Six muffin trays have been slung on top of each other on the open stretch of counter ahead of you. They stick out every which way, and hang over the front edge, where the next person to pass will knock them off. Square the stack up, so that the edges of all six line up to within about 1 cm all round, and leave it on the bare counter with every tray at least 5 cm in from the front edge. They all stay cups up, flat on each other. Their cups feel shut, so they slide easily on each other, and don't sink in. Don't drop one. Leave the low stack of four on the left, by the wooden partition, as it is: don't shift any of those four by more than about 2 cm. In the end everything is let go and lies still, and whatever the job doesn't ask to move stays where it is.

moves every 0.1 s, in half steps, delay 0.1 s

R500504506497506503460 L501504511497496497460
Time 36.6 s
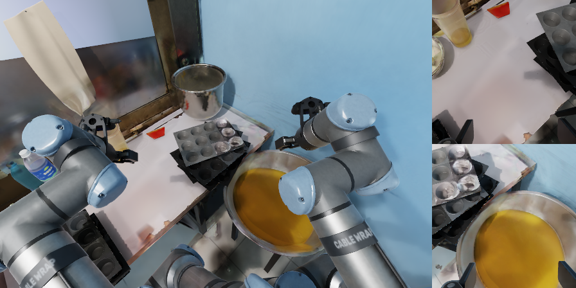C547 R560633367498587549600499507088 L417633354495588548600501509087

R499510512494512509460 L501510521494490492460
R499514520491518512460 L502514532490486489460
R498514522488520513490 L501514537488484489490
R497514526488522515467 L502516542489482487468
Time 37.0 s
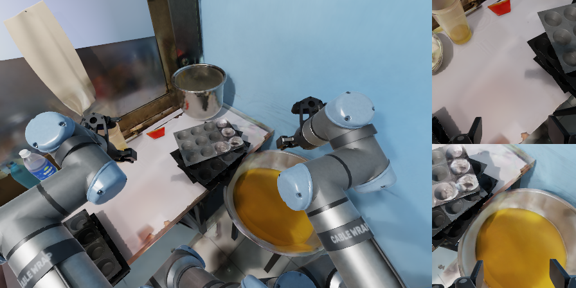C547 R560634368497588547600501503066 L417635356496589546599499512064

R497516526488524515481 L501516544487480486484
R497516528487526517493 L501516546487480486493
R497516526488524515493 L501516544487480486493
R497516526488524515500 L503516544487480486500
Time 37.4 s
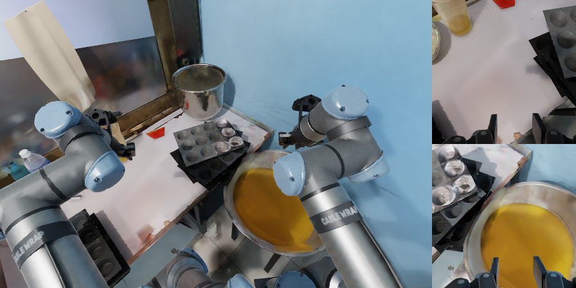C547 R560636371496590543599508493041 L417637361497591541598494520040

R497516526488524515500 L503516544487480486500
R499518527485524517500 L503516546487480486500
R497516526485524517500 L503516544487482486500
R499516527485524517500 L503516544487482486500
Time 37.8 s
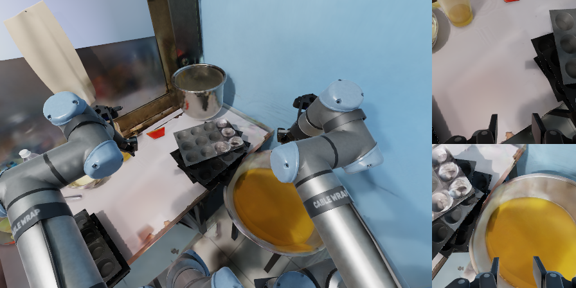C547 R560638374494592538598513483040 L418639366500593536595489529040

R497516526487526517500 L503518544488482484500
R497518528488526515500 L503518544488480484500
R497516526488524515500 L502518542488480484500
R497516526488524515500 L503516544487480486500
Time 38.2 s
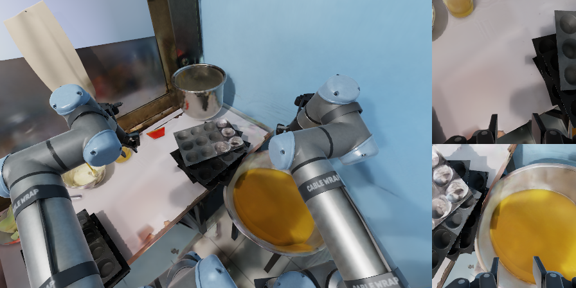C547 R559640377491594534594519472040 L418641371503595531592485537040

R497516528488524515500 L503516544487480486500
R499518529485524517500 L503518544487480486500
R497516526488524515500 L503516544487482486500
R499516527487524517500 L503518544487480486500
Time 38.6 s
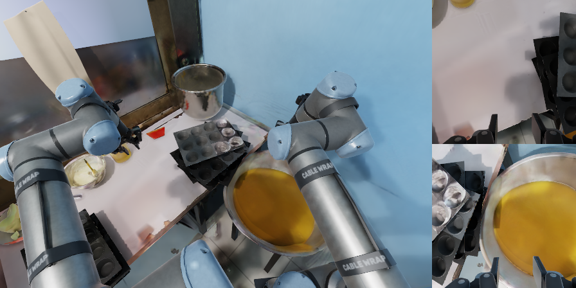C547 R559643380489595530590523462040 L418643377506596526587482545040

R497516526487526517500 L503518544487480486500
R497516528485526517500 L503518544488480484500
R497516528486524515500 L503516544487482486500
R497516528486524515500 L503516544488482484500
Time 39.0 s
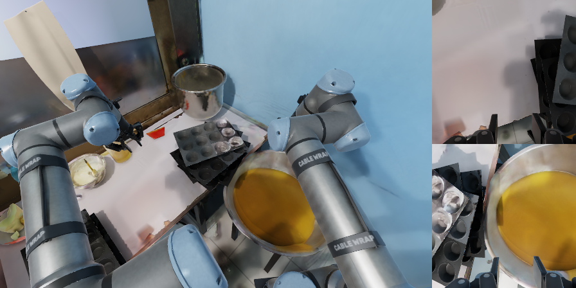C547 R559645384485595526583526451040 L419645382510597521582480553040

R497518528488524515500 L503516544488480484500
R499518529487524517500 L503518546486480484500
R497516526488524515500 L503518544487480486500
R499516529488524515500 L503518544487480486500
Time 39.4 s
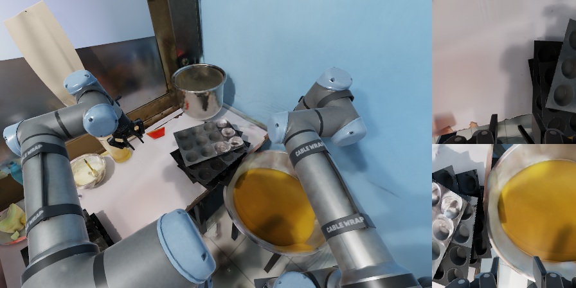C547 R558647387481596522576528442040 L419647387515597517576478561040

R497516528488526515500 L503518544487480486500
R497516528487526517500 L503518544487480486500
R497516526487524517500 L503516544487482486500
R497516528487524517500 L503516544488482484500
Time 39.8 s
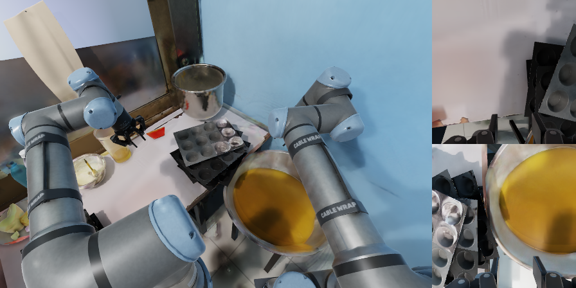C547 R558649390477595519568530433040 L419650392519597513570477568040

R499516529487524517500 L505516545488482484500
R499516529486524515500 L504516547486480484500
R499516529488524515500 L503516544487480486500
R497516528486524515500 L503518544487480486500
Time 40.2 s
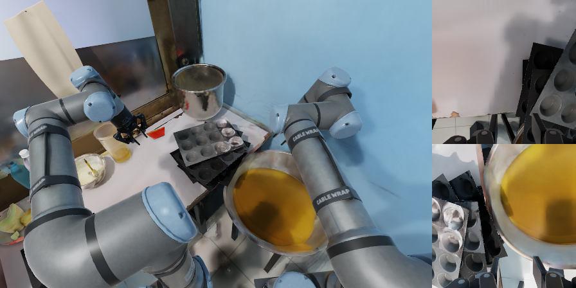C547 R558651393472595516559530425040 L419652397525596510563477574040

R497516528488526515500 L503518544487480486500
R497516528487526517500 L504518547486480484500
R497516528488524515500 L503518544488482484500
R499516529487524517500 L505518545488482484500
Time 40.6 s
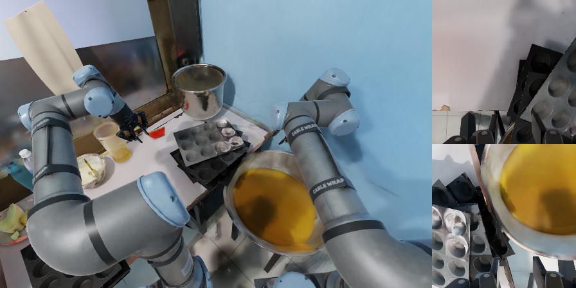C547 R557653396468594514549529418040 L420654402530595507555477581040

R499516529487524517500 L503518544488480484500
R498516531487524517500 L504518547487480486500
R497516528488524515500 L503516544487480486500
R496516530488524515500 L503516544487480486500
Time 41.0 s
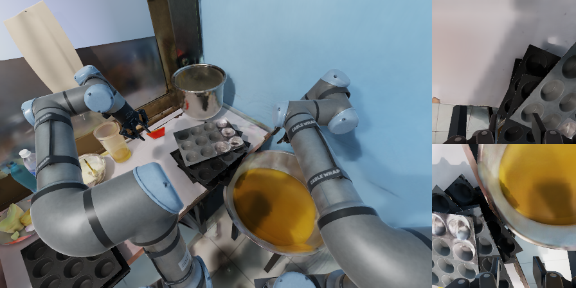C547 R557655399463592512540528412040 L420656407535594505548478585040

R496516530488524515500 L503516544485480486500
R498516531486526515500 L504518547486480484500
R499514529488524515500 L505518545488482484500
R499514529488524515500 L505518545488482484500
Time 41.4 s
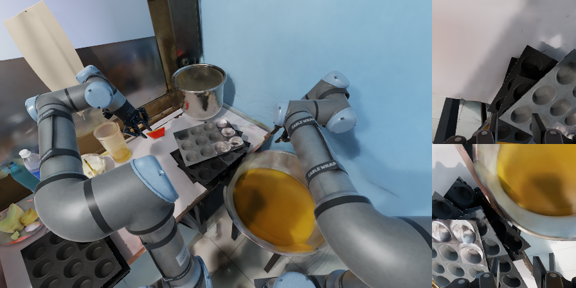C547 R557658403458590511527525407040 L420658413540591502538481590040

R499516529487524517500 L505518545488482484500
R496516530487526517500 L503518546487480486500
R497516528487524517500 L503518544487480486500
R496516530488524515500 L503518546487480486500
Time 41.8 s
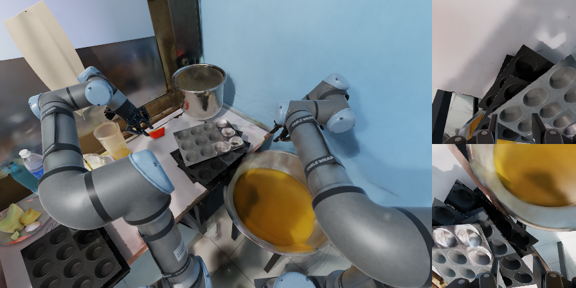C547 R556660406453588511516521404040 L421660418546589501530484594040

R498516531488524515500 L503518546487480486500
R498516531488524515500 L504518547488482484500
R499514529488524515500 L503516544487482486500
R498510522491518512500 L504512534490486489500
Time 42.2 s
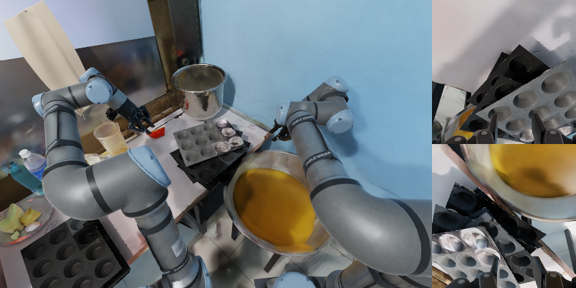C547 R556662409448585511505516401040 L421662423551586500521487597040

R499510520491518512500 L502512532490486489500
R499510520491516510500 L503512530490488489500
R499510520491516510500 L503512530490488489500
R499510520491516510500 L503512530490488489500
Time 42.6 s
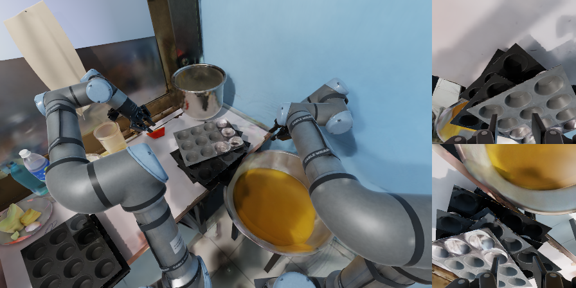C547 R556663411445583512497512401040 L422663427555584500515490598040

R499508518491516510500 L503512528492488492500
R499508518494514509500 L502510525492488492500
R500506515494512509500 L500508523493490494500
R500506515496510507500 L501508521493492494500
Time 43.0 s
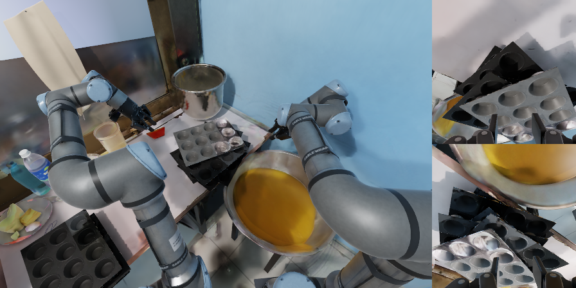C547 R555665414443581512490508401040 L422665431558581500510494599040

R501506513496510507500 L501508519495492495500
R499506512497510505500 L502508517495492495500
R499506510497508505500 L502506517495494495500
R499506510495508505500 L500506515495494495500
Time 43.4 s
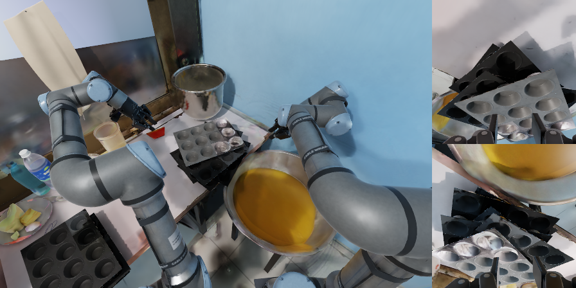C547 R555665415441580513486506401040 L422665433560580500506496600040

R500506508495508505500 L500506515497494495500
R500506508497506505500 L501506513497494495500
R500504508497506503500 L501506513497496497500
R500502508497506503500 L499504510
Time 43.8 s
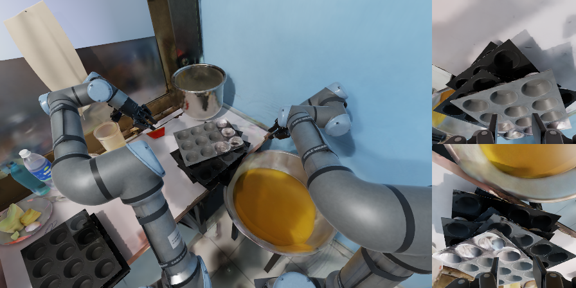C547 R555666416440579513483504402040 L422666434562579500504497600040

R500504506497506503500 L499504510497496497500
R500504506497504503500 L500504508
R500504506 L502504509
R500504506499504504500 L502504509497496497500
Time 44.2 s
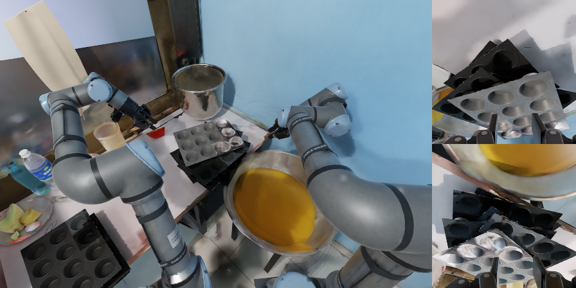C547 R555666417439578514481502402040 L422666435562578500502498600040

R500502506 L500504508
R500502506499506504500 L502504509497496497500
R500502506497506503500 L500504508
R500504506497506503500 L502504509499496498500
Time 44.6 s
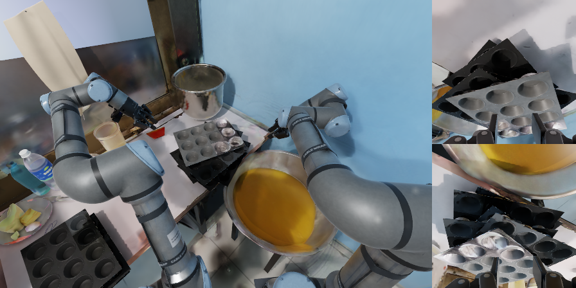C547 R555667417438577514479502402040 L422667436563577500501499600040

R500504506 L500504508
R501504504 L500504508
R501502502 L500502506
L499502504
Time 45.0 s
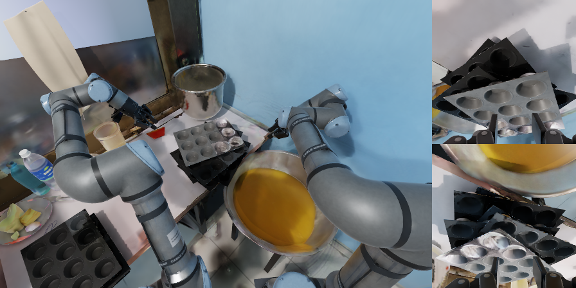C547 R555667418438577515477500403040 L422667437564577500499500600040

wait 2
R495512505500502500500 L502510507498500500500
R488520507500504500500 L507520512498502500500
R481530510500506500500 L511528515498504500500
R474536512500508500500 L514532518500506500500
R472538511500510500500 L514536518500508500500
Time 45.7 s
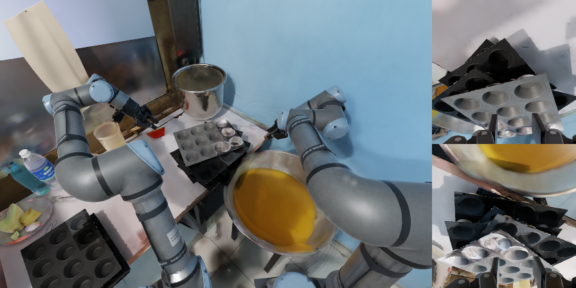C547 R554669419438577516475500403040 L423669439564577500500500600040

R472540513500510500500 L514538518500508500500
R472538513500510500500 L514538518500508500500
R472540513500508500500 L514538518500508500500
R472540513500508500500 L514538518500508500500
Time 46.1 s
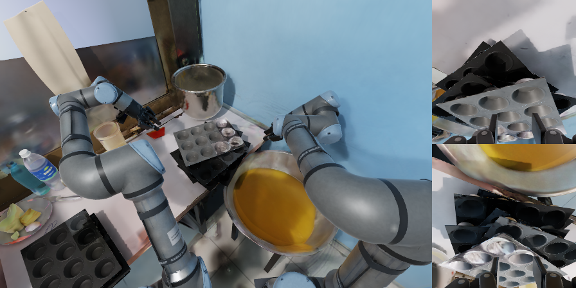C547 R551674420438577519471500404040 L424674441564577498503500600040

R472540513500508500500 L513538520500508500500
R470540513500510500500 L513538520500508500500
R470540513500510500500 L513538520500508500500
R470540511500510500500 L514538518500508500500
